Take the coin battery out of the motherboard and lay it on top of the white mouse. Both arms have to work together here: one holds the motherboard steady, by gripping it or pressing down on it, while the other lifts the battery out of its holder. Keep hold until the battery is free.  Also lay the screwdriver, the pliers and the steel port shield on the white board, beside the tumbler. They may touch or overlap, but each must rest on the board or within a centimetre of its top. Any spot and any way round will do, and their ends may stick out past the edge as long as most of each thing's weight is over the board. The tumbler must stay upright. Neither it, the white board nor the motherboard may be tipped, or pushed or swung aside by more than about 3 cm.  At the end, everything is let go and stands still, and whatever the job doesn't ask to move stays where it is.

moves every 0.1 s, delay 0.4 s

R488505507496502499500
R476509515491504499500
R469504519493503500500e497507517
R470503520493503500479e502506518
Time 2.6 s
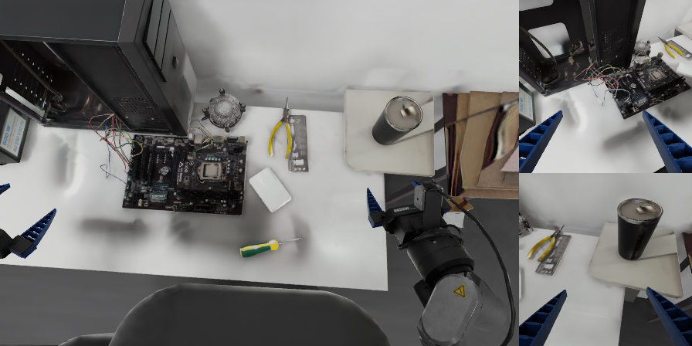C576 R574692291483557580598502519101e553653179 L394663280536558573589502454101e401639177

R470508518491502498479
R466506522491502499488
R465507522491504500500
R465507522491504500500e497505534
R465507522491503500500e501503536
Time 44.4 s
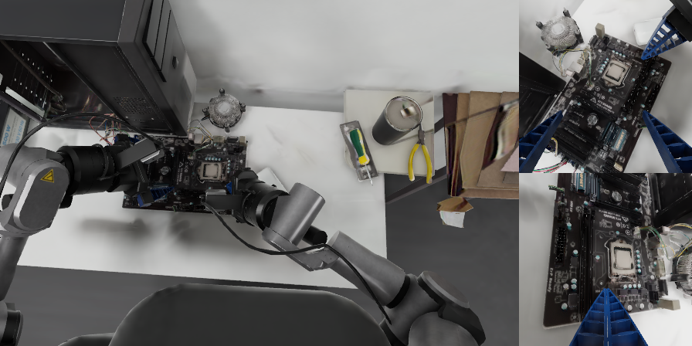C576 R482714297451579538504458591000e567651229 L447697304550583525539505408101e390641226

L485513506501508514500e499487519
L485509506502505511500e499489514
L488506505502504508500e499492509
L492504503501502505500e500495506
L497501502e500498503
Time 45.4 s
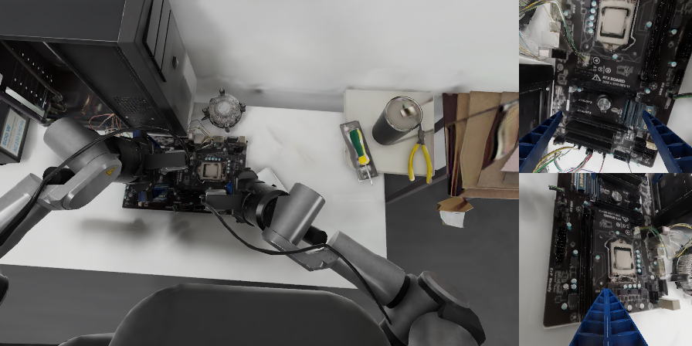C576 R482714297451579538504458591000e567651229 L440710307519596519511517402101e390631244

R502505501 L499506501494504506460
R502505501 L503505502495505505460
R501505500 L502505501495504505460e509492520
R501504500 L502505501495503505469e508490521
R501504500 L500504503496503505485
R501503500 L501503501496503504500
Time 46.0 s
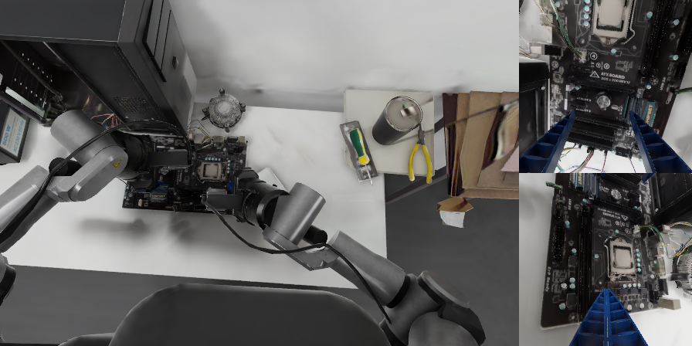C576 R482715298451578539505458591000e567651229 L439712308514598514507513401062e392631248

R501503500 L503504500496503504500
L503502500498502502500e504490512
R500502500 L503502500498502502500e503488512
R500503500 L498502501498502503500
R500504499 L501503501497503503500
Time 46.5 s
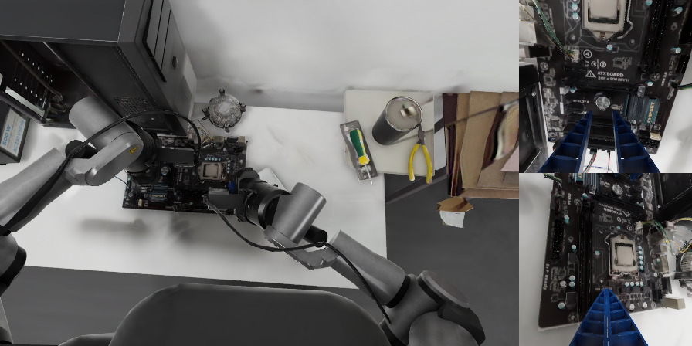C576 R483717298452578539505458591000e567651229 L438714308506600506501505400026e397628255

R499504499 L502504500496503503500
R499503499 L503503500498502502500e506492511
R500503499 L502503499e501490508
R500503499 L499502500
R501504499 L500503500
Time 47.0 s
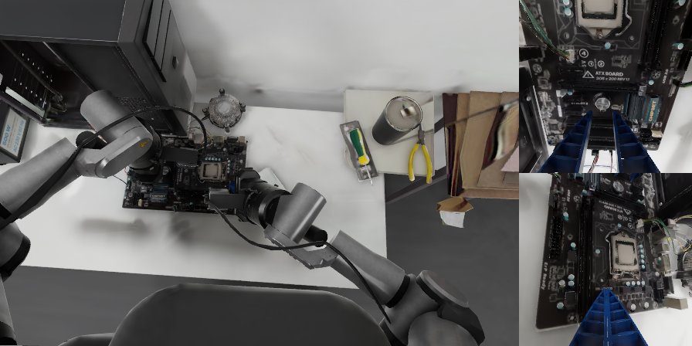C576 R483718298452578539505458591000e566651229 L438715308501600501497501400026e400626260

R501504499 L501504500
R502505499 L502504499
R502504499 L502503499e501494505
R502503498 L502502499e500493505
R503503498
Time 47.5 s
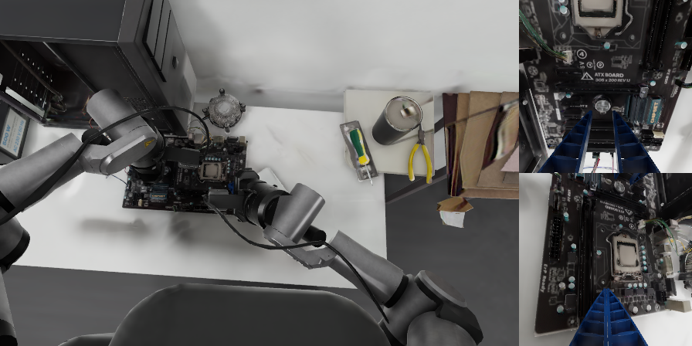C576 R482719298451578539505458591000e566651229 L438717309499600500496500400026e401623263

R503503498
R503503498
R503503498
R502503498
R502503498
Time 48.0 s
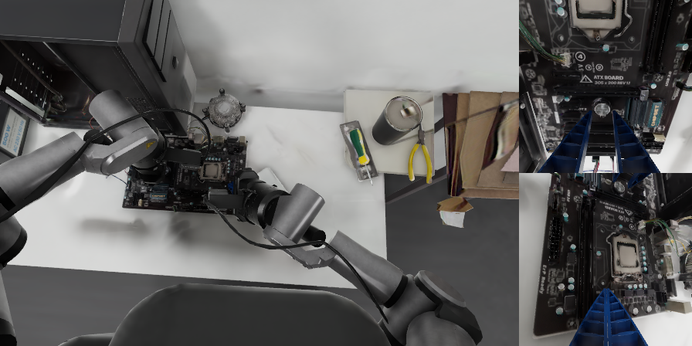C576 R482719299451578539505458590000e566651229 L439718308499600500496500400026e402622264

R502503498
R502503498
R502503498
R502503498
R502503498
R502503498
R502503498 L500501500
R502503498 L501502501
R502503498 L502502500
R502503498 L502502500
R502503498 L501503500
R502503498 L501504500e502496504
R502503498 L501504499e502495504
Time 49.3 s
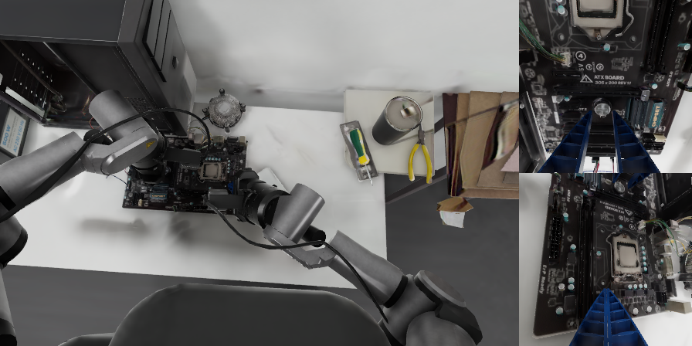C576 R482719299451578539504458590000e566651229 L439718309499600500496500400026e402622264

R502503498 L499501500500500500494
R502503498 L499501500500500500494
R502503498 L499502501
R502503498 L500502500
R502503498 L501501500500500500480
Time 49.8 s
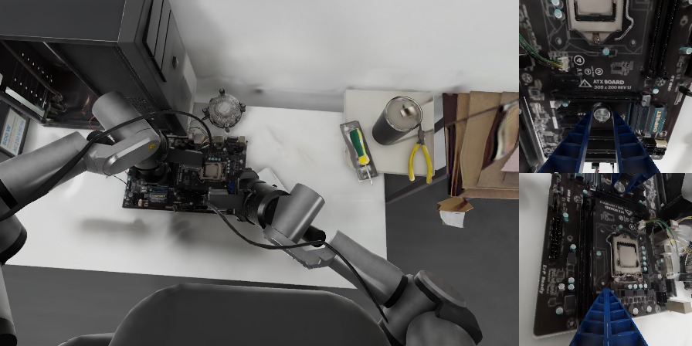C576 R482719299451578539504458590000e566651229 L440719308500600500496500400024e403621265

R502503498 L501501500500500500480
R502503498 L501501500500500500482
R502503498 L501501500500500500482
R502503498 L501501500500500500482
R502503498
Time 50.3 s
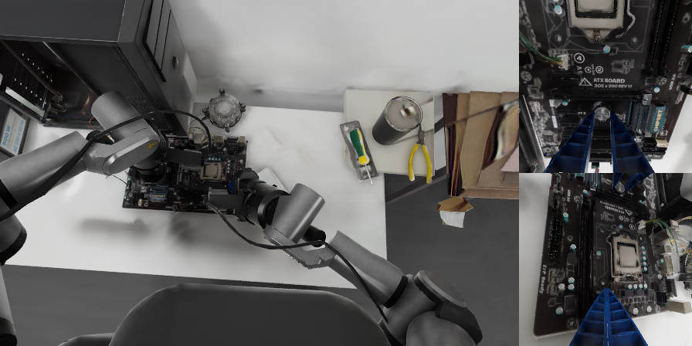C576 R482719299451578539504458590000e566651229 L439720309500600500496500400018e403621265

R502503498
R502503498
R502503498
R502503498
R502503498
R502503498
R502503498
R502503498
R502503498
R502503498
R502503498
R502503498
R502503498 L501498500
R502503498 L501495500
R502503498 L501491500501500499490
R502503498 L501490500
R502503498 L500491500501500498490
R502503498 L500494500
R502503498 L500495500
R502503498 L501494499500501498490
R502503498 L500493500e494491500
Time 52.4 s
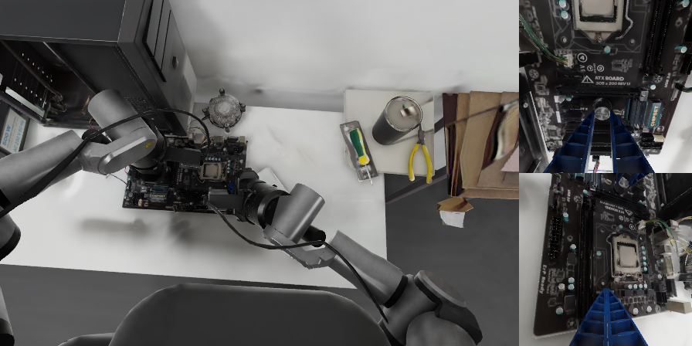C576 R482719299451578539504458590000e566651229 L439717309501600501496501400018e401620265

R502503498 L499494501501500499490e494491500
R502503498 L500495500
R502499498 L501492500502500497490
R502495498 L501489500503500494490
R501491499 L499488500504500494490
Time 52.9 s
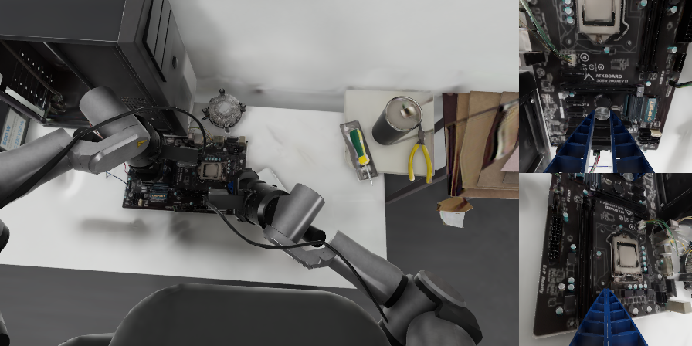C576 R482719299451578539504458590000e566651229 L439714309503600501496501400018e398617264

R499488502 L499489499504500494490
R498490503 L500494499502500496490
R497493503 L499498499
R497495503
R496495503
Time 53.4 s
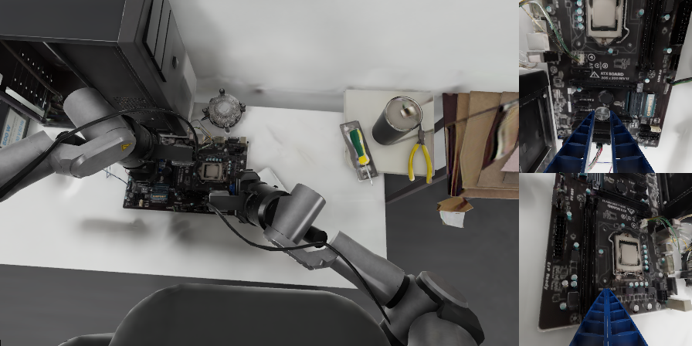C576 R484718297452579538504459591000e566651229 L440709309511599506496507400018e393614262

R496495503
R497496502
R498497501
R499498501
hold
hold
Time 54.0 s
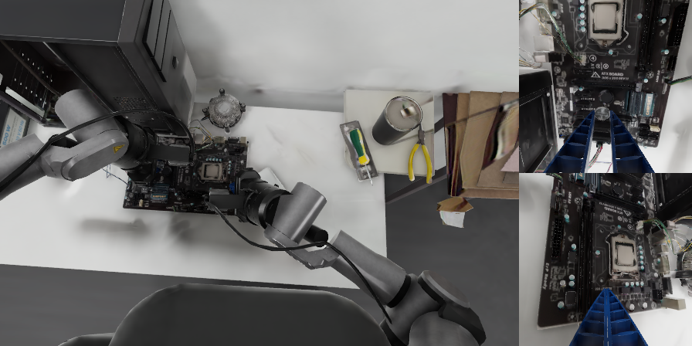C576 R483717298452579538504459591000e567651229 L440708309513599507497508400018e391613260

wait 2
R505486502
R510471505499500500500
R521476513498501500540
R529489517498502501540
R533497517498502500540
R533498517497502500540
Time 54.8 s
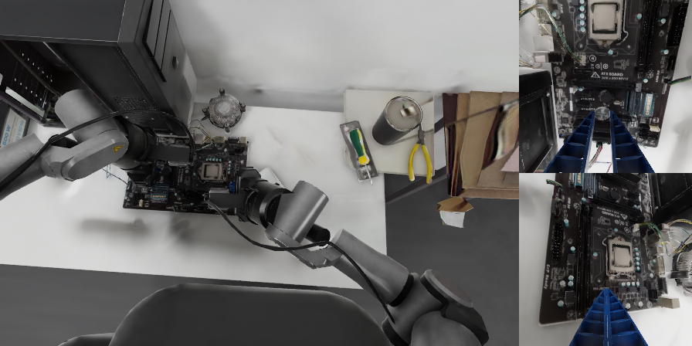C576 R484713298451579538504459591000e569650230 L440708309513599507497508400018e391613260

R534498518497502501540
R533498518497502500540
R533499517497502500528
R533497518497502500513e510491503
R534498518497503500500e508493502
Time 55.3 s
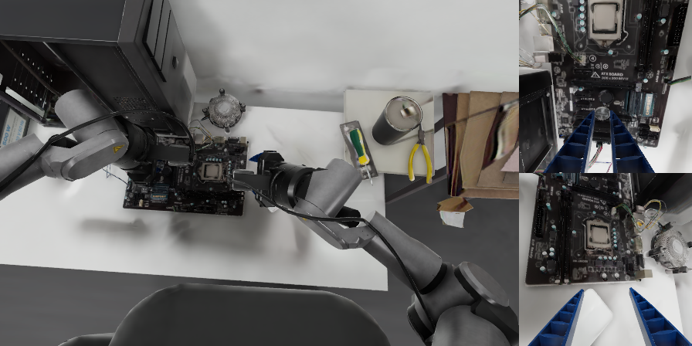C576 R497707305450579535508464593065e578644234 L440708309513599507497508400018e391613260

R532498517497503501500
R535499517497502501500
R534498517497502500500
R533498517497503500500
R530498516497502500500
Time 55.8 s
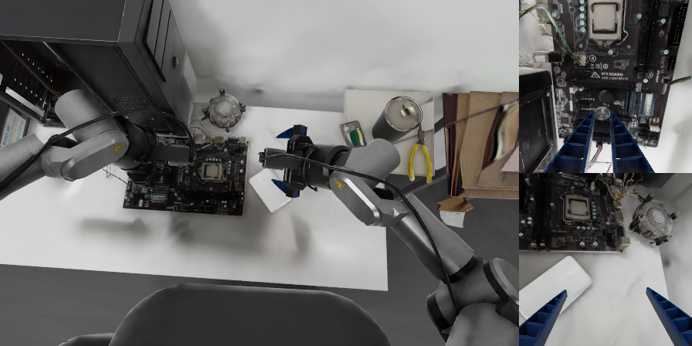C576 R513706313449580531512470595100e583638236 L440708309513599507497508400018e391613260

R527499513497502500500
R521498511
R517499508499501500500
R514500507
R512500505498501500500
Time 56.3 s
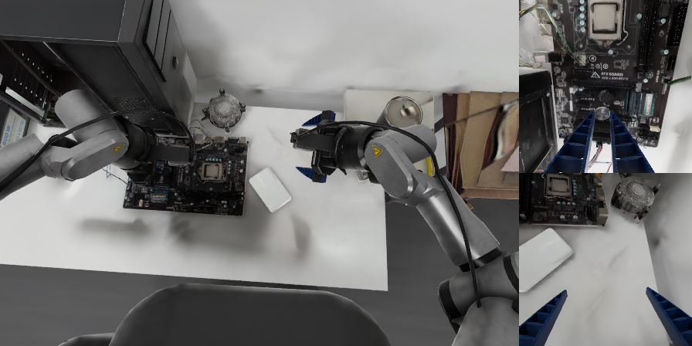C576 R528705320449581529515476596100e586634239 L440708309513599507497508400018e391613260

R510500504
R508499504
R507500503
R506500502
R506501502499500500500
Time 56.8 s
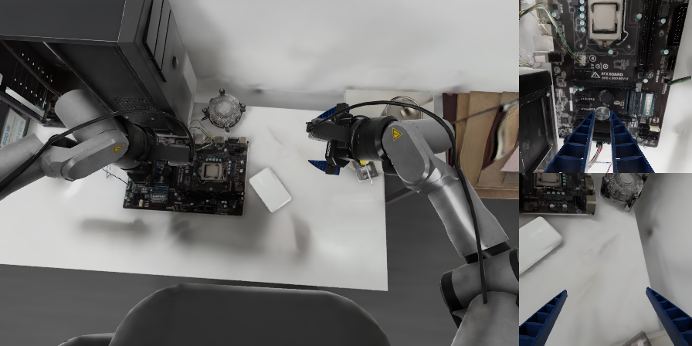C576 R535704324449581527517478596100e586632241 L440708309513599507497508400018e391613260

R506500502
R505500502
R502500501
hold
hold
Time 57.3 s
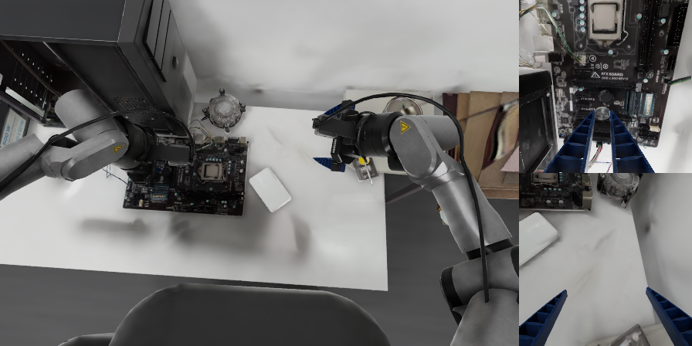C576 R538704325449581527517479596100e586631243 L440708309513599507497508400018e391613260

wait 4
L505501501e504502503
L519504502499503500490e513507509
L538508502498506499490e525513516
L555510501497508499490e537516521
L566510499497510500490e548517524
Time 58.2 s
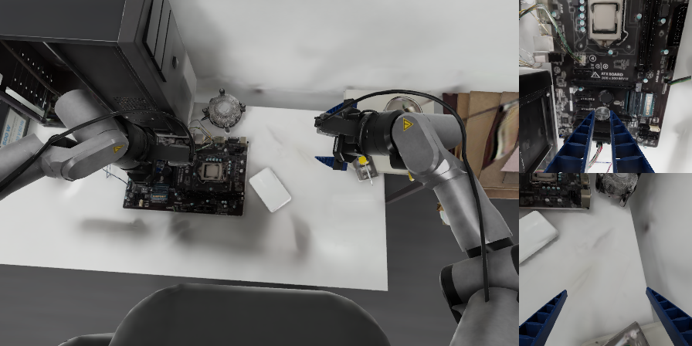C576 R539704325449581527517479596100e586631243 L440708309513599507497508400018e392614261

L576508495498513501490e558515524
L579506490498514502490e564512521
L578503486499515503490e567508516
L573500483500515504490e566504510
L564498480500514504490e561501504
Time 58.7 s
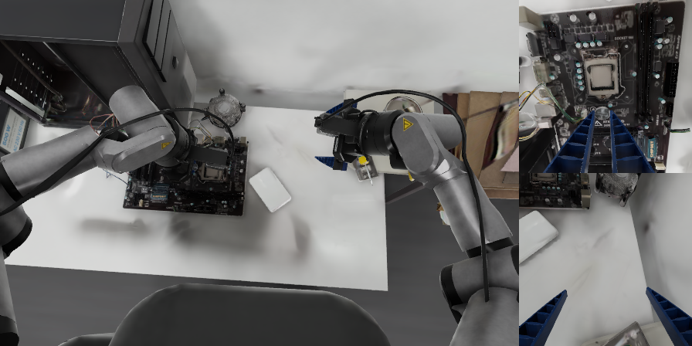C576 R539704325449581527517479596100e586631243 L464712308514599501484503401018e409619268

L553496480501512504490e552499500
L538497484502510504490e540498498
L523498490501506503490e525498498
L508499497e511499499
hold
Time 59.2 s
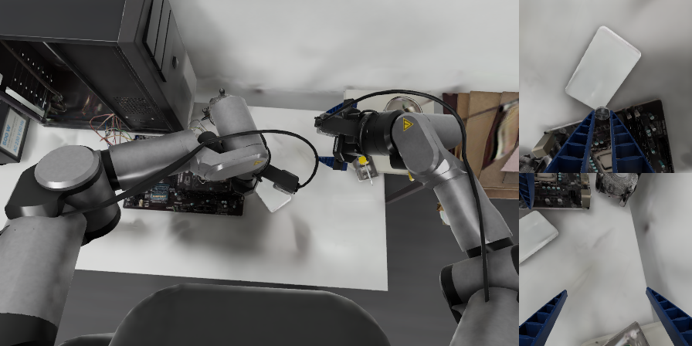C576 R539704325449581527517479596100e586631243 L499713299508600497460500408018e439623274

hold
hold
hold
L500502501
L500505502
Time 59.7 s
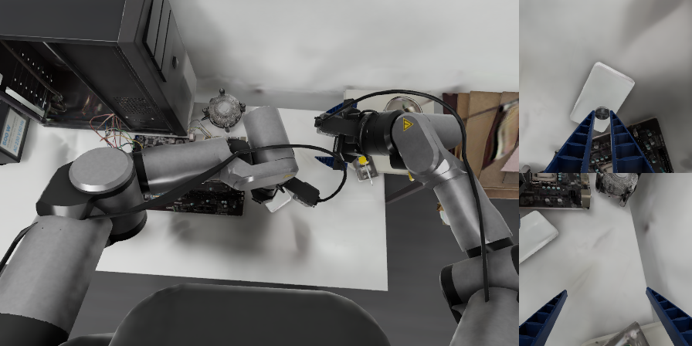C576 R539704325449581527517479596100e586631243 L507712295504600497454499411018e449622273

L500506501
L500506500e502494503
L500505500e502492504
L498504503
L498504503
L500504501
L501504499
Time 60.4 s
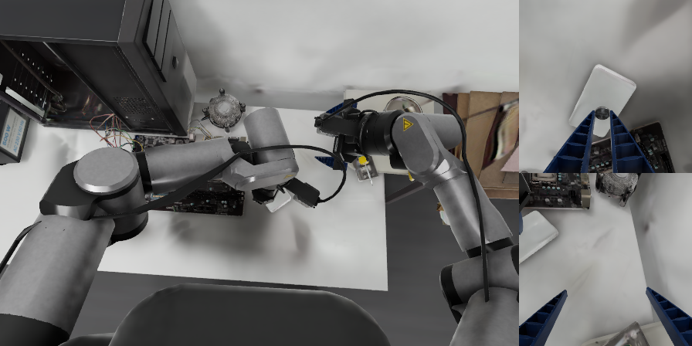C576 R539704325449581527517479596100e586631243 L508714295505600497453499412018e450622273

L500504499
L500504500e501496502
L500504499e501495502
L500503501
L500504500
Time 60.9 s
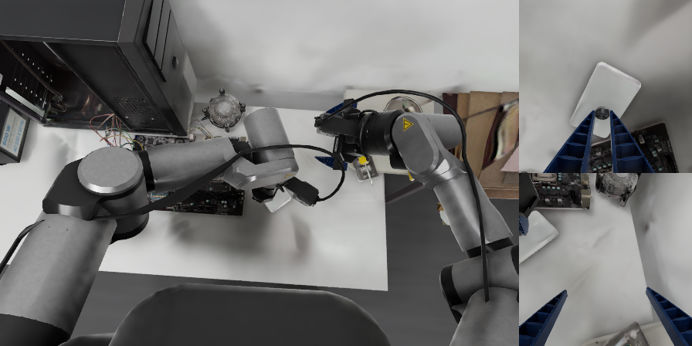C576 R539704325449581527517479596100e586631243 L507716296504600497454500411018e451621273

L500504499
L500504499
L500503499
L500503499
L500502499
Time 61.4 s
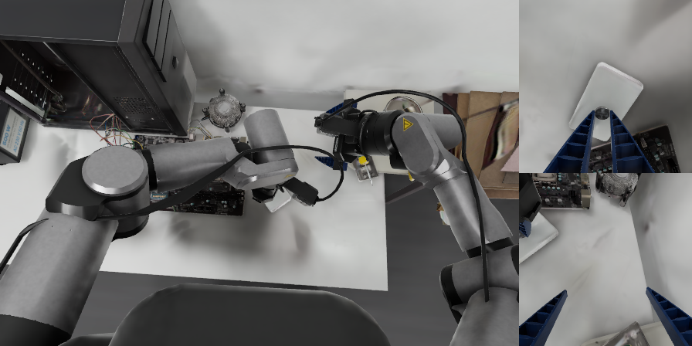C576 R539704325449581527517479596100e586631243 L507717297504600497454500411018e452621273

hold
hold
hold
L500501500501500500514
L500500500501500500514
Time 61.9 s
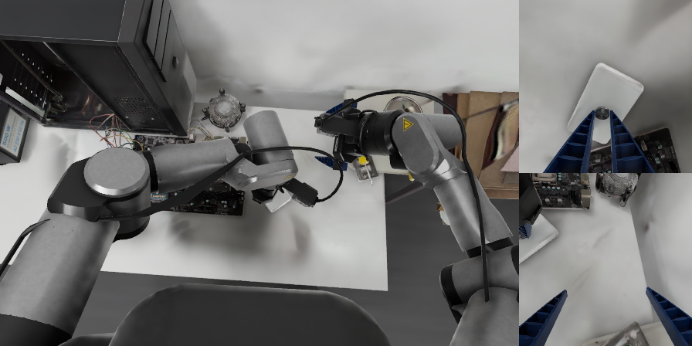C576 R539704325449581527517479596100e586631243 L507718296504600497454500411018e452621273

L500500500500500500512
hold
hold
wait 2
L500495500
L500490500
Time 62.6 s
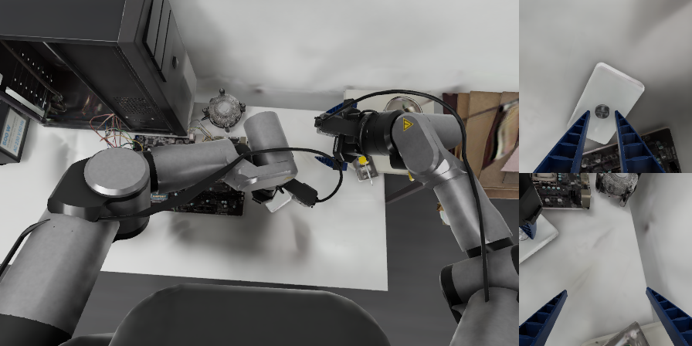C576 R539704325449581527517479596100e586631243 L507719297504600498454500411031e452621273

L500486501500500500540
L500485501500500500540
L500484501500500500540
L499488501500500500536
L500489502501500499524
L499487501500500500510e497485506
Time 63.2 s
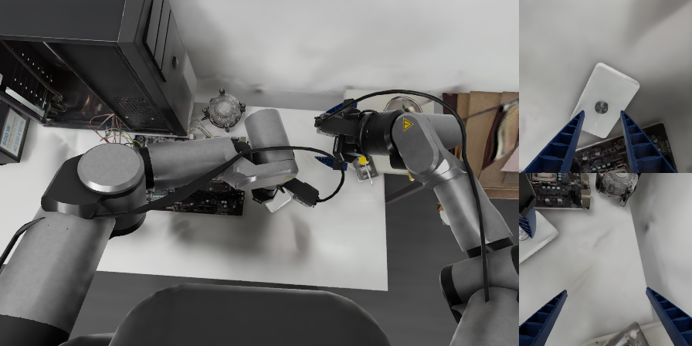C576 R539704325449581527517479596100e586631243 L507715296504600498454500411055e451619274

L499485501e498483507
L499489503
L499495502
hold
hold
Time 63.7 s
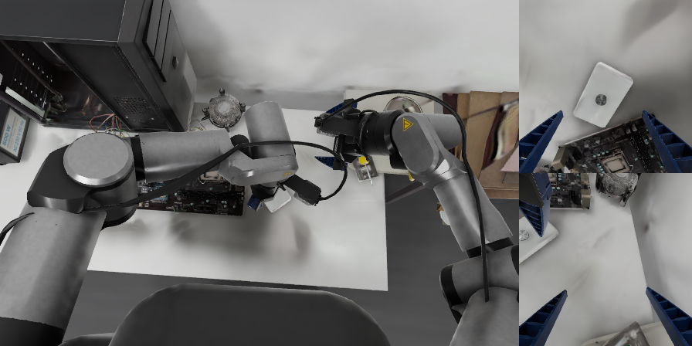C576 R539704325449581527517479596100e586631243 L508708296505600497454500411100e449615277

hold
hold
hold
hold
hold
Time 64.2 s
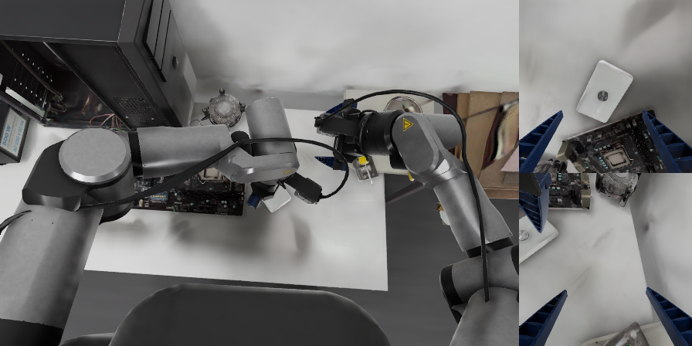C576 R539704325449581527517479596100e586631243 L507706296504600497454500411100e449613277

hold
hold
hold
hold
hold
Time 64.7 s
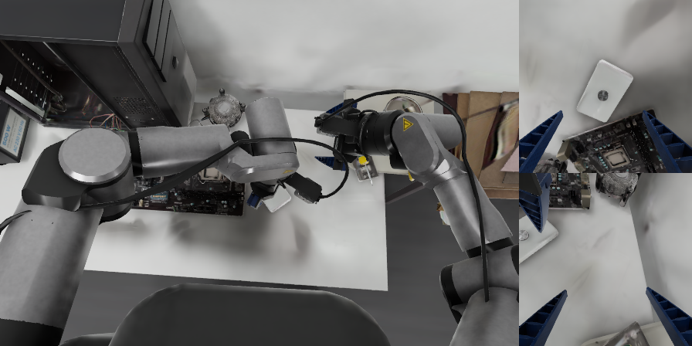C576 R539704325449581527517479596100e586631243 L507706296504600498454500411100e449612277

hold
hold
hold
hold
hold
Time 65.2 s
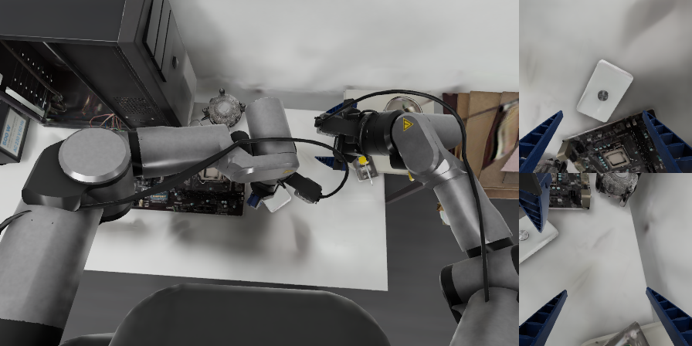C576 R539704325449581527517479596100e586631243 L507706296504600498454500411100e449612277

done
